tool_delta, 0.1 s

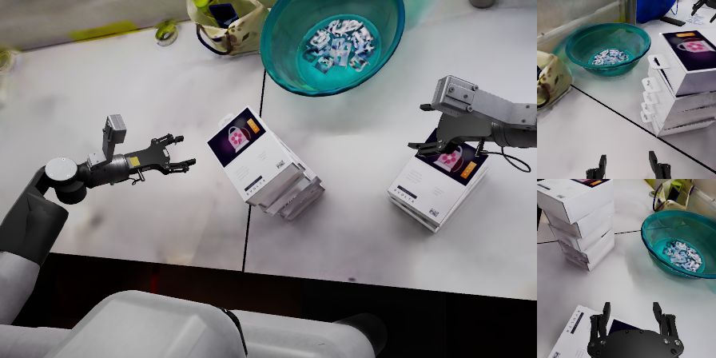R 12 703 279, -75 56 34, 38 -5 92, 65. L -519 740 318, 63 67 39, 50 3 -87, 66. Camera 896, -36 89 27, 93 38 0

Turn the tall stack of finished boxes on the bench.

R517495564516502486499 L476541517491503508499
